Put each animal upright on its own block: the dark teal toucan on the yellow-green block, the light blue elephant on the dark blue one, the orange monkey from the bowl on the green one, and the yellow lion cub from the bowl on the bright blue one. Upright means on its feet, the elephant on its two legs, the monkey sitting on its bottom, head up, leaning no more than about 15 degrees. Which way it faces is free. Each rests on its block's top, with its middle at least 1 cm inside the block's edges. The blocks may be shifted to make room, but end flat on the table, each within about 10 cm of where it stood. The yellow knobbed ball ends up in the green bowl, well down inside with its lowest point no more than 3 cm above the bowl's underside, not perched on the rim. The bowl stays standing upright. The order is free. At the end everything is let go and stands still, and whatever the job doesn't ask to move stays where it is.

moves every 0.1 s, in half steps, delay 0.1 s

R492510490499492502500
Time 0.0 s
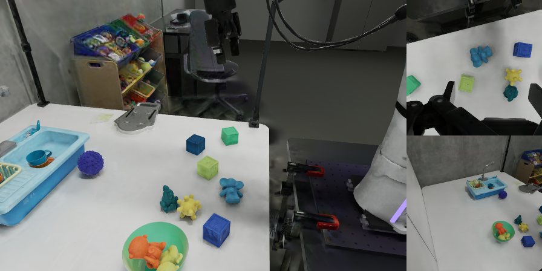C533 R519557424521597485454496411088e607459377

R487522478499484504500
R476538458497464510475
R466554443496446513475
R457568424497422520478
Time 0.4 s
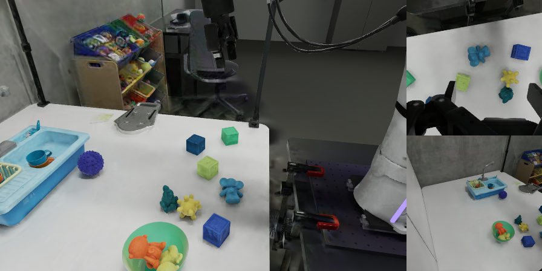C533 R517561420521597487467494406076e606459377

R452578412496406522487
R448586403498392522500
R447588398498384522500
R447590400503378519500
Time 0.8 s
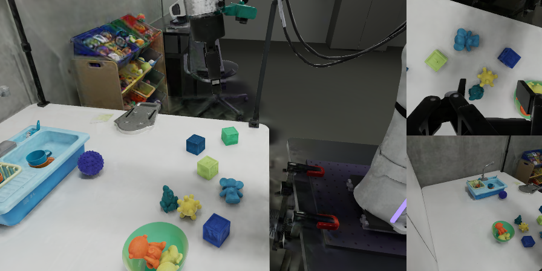C533 R508573405515599493517491402063e604459375

R448590403505376518500
R445590404508374515500
R445590404509374513500
R444592404510374509500
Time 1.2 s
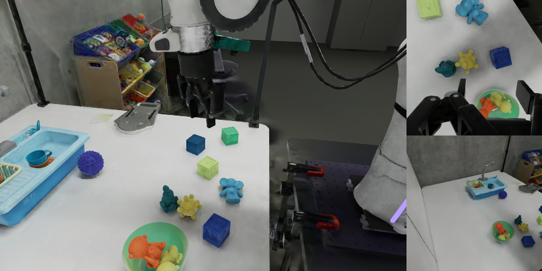C533 R500586389507600503573497432063e598460373

R442592403513374506500
R439592404516374502500
R437594404516374500500
R435594405519376497500
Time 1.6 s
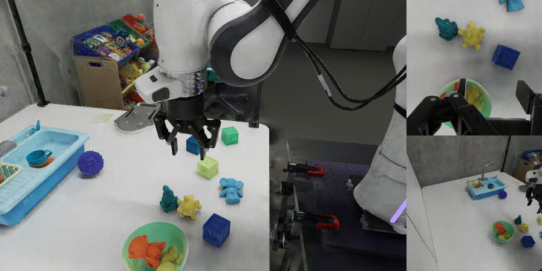C533 R493600373500599513599501489063e587463370

R430594408520376495500
R427594411523376492500
R424596413524378490500
R425596419525382486500
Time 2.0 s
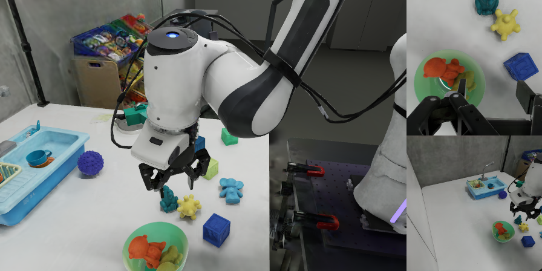C533 R486613359493597522586495550063e573470367

R426594424525386486500
R432588438525400486500
R440582448522412487500
R451570468517434490500
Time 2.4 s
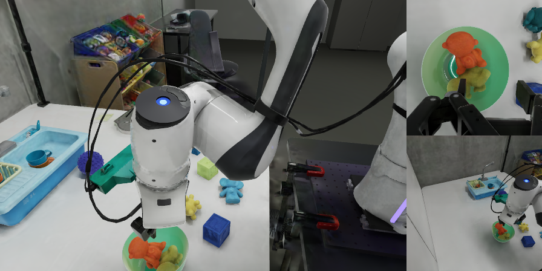C533 R479626349487595529548480585063e561479362

R457560482512452493500
R467538493507470496500
R473520499504482499500
R479508500502490501500
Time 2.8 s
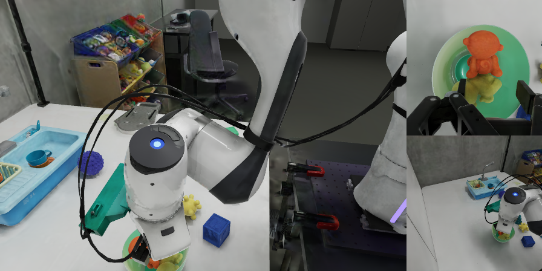C533 R476633347485594531531474592063e555485360

R484500500501492502500
R487500501501494502500
R489500501
R492500500
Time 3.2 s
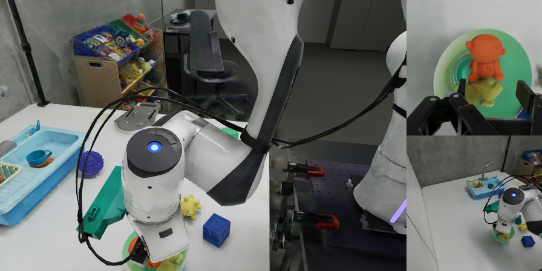C533 R475633348484594532529474592063e554485360

R494502498
R496502499
hold
hold
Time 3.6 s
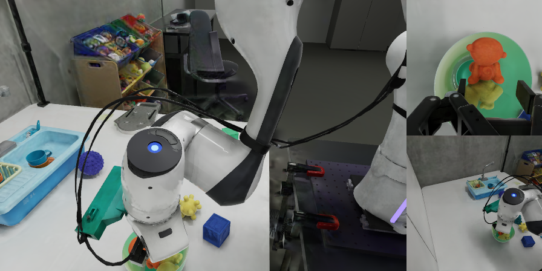C533 R474633347483593531529474592063e554486359

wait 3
R498518508
R494538515
R492562523
R489578526499500498500
R485580523
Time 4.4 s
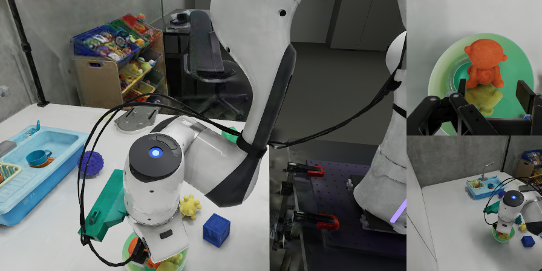C533 R473641351484594531526474593063e550490359

R484576520
R484560514
R485546510
R489528503
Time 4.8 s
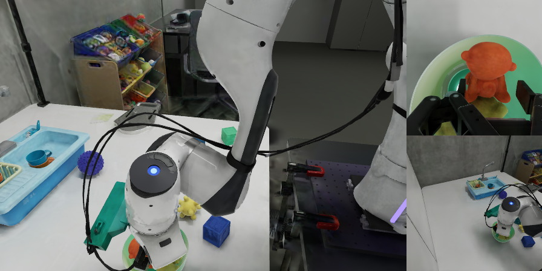C533 R472649354485594531525473593063e546496359

R492514500499504504500
R496504499499504504500
R498500499499506504500
R501498498499506502500
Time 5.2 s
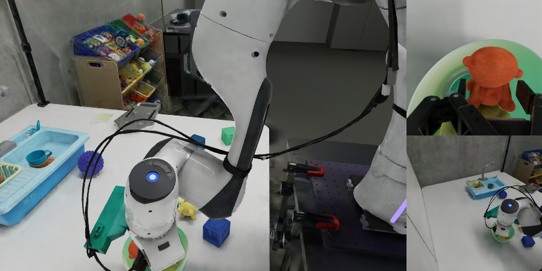C533 R471651354484594531525474593063e545498359

R501500498
hold
hold
R502500499500502500460
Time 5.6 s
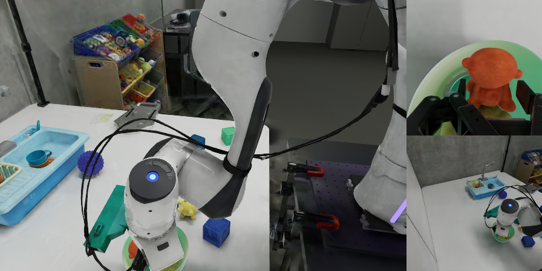C533 R471651354484594531528474593063e545498359

R502500499500500500460
R502500499500500500460
R502500501500500500460
R502500501500500500460
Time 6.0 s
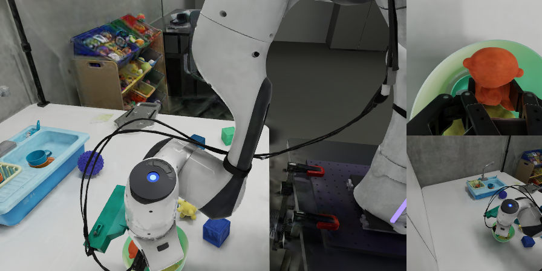C533 R471651354483594531528474592043e545498359

R502500501500500500460
R502500501500500500460
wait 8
R502486499
R505472495
R507442491
R509414488
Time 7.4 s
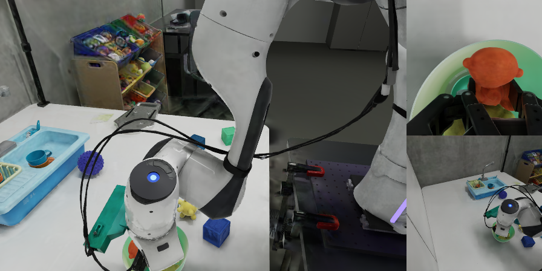C533 R471650353483594531528475593043e546497359

R521378500502506499490
R534356513506512500490
R551352547510520501490
R568356577516528502490
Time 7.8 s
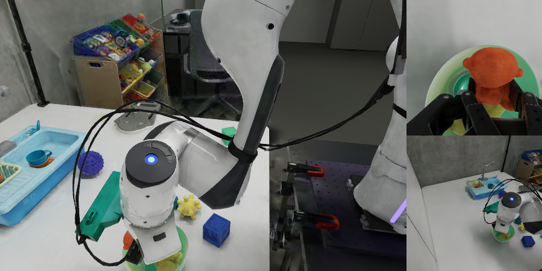C533 R471633354481592535534473590043e554486361

R585380613519536505490
R593402636520542510490
R596426655522542512490
R594444663522542517490
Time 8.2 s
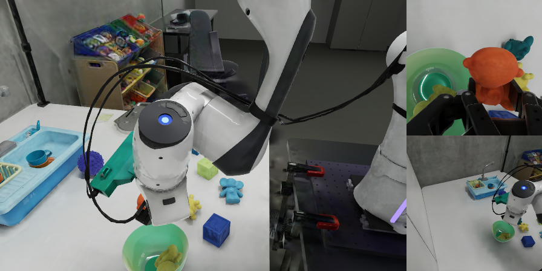C533 R480622370485588546550467580043e563477363

R592458664522540518490
R586466663522538518490
R582474662523536521490
R578480661523536523490
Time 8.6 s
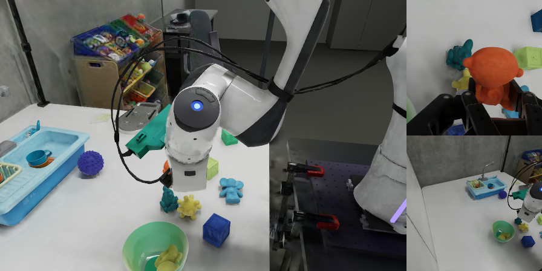C533 R492619395487580558567464565043e568473367

R576486662523534523490
R574490661522534525490
R569494662522532525490
R566500661522530525490
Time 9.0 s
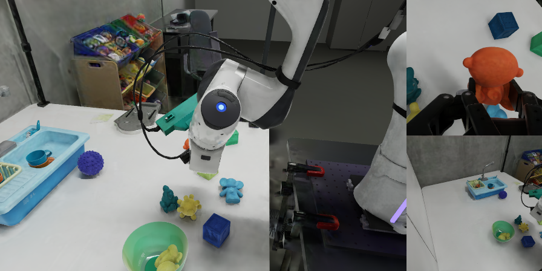C533 R503620420488572569581467548043e568473372

R564510661522530527490
R561516662524530527490
R559522663526528528490
R556526665525528530490
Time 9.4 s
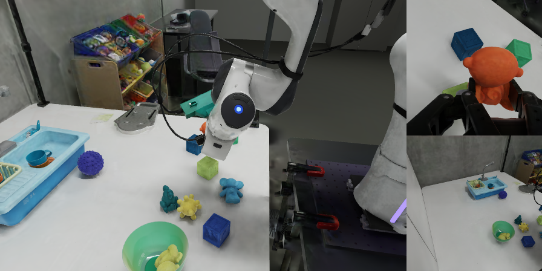C533 R515623446490561579592476530043e564476378

R550530665526526532490
R545534668526526532490
R540538664528524533490
R537542660528522535490
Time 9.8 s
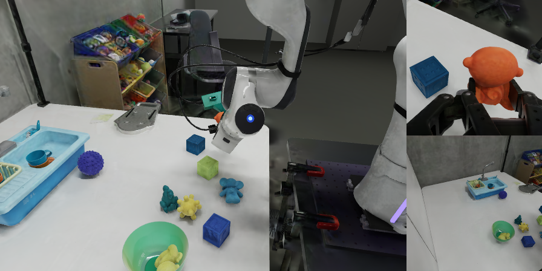C533 R525627469493550586598489515043e556485384

R528544638526518532490
R524544623523516529490
R510544590519510522490
R501542565514506516490
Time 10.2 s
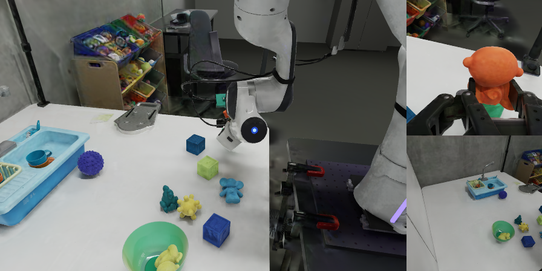C533 R531634485494540591600501506043e549495390

R491528539509504511490
R485514525509502507490
R485502517505500504490
R486496513
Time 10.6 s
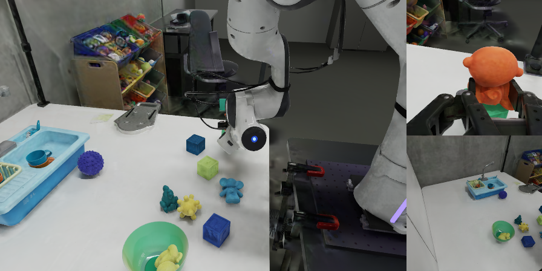C533 R531638488493538592600503506043e546500392

R491492512
R491492512
R493494511
R496496507
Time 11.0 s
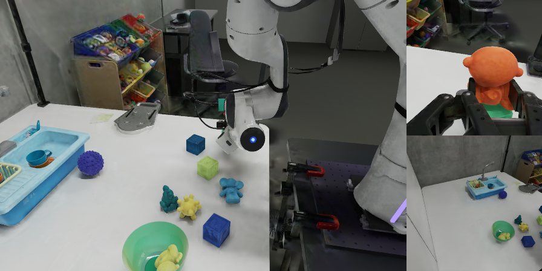C533 R530637489493537593600504506043e546501392

R499498504
hold
hold
hold
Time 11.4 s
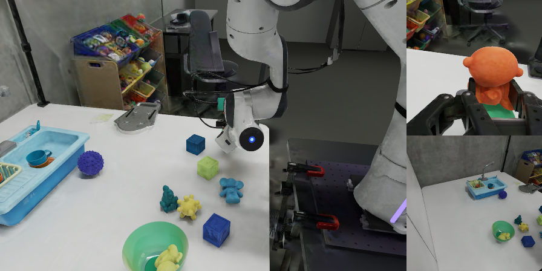C533 R529637489493537593600505505043e546501393

hold
hold
hold
R501508498498500501490
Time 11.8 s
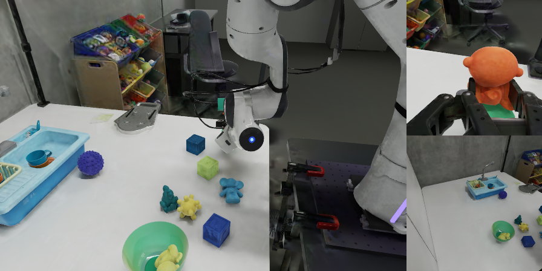C533 R529637489493537593600504506043e546501393

R501518498
R501526498495500503490
R502532501
R501532502
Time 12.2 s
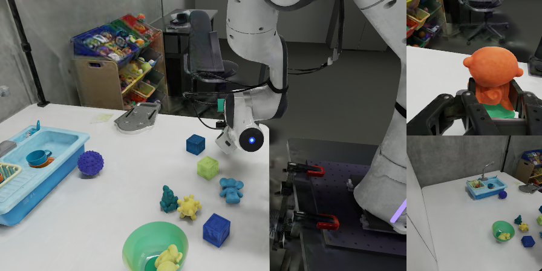C533 R529638489493537592600504506043e546501394

R499532502
R498526501
R498520501
R498514501
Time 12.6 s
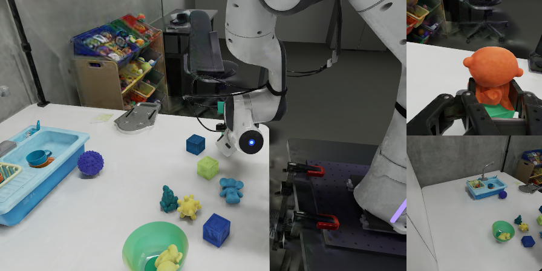C533 R530641489493538592600503506043e546503395

R499512502
R500510500
R500508500
R500506500500500500529
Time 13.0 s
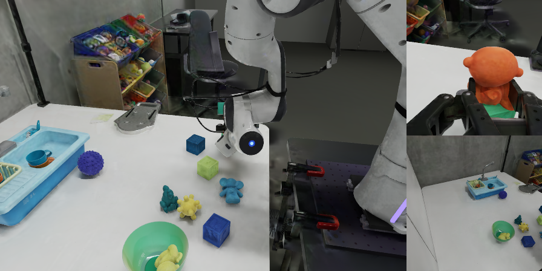C533 R530642489493538592600505506043e545504395

R500504500498500499529
R500504500498500499529
R500502500498500499522
R500500500498500499514
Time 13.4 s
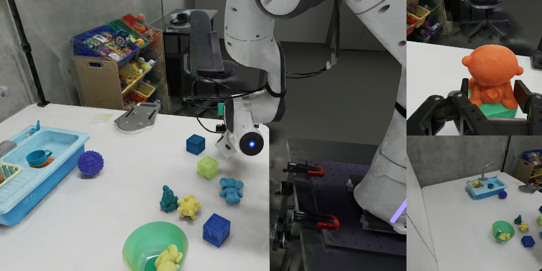C533 R529642489493538592600505506066e545504395

R500498500500502500505
hold
R502496501
R504498499
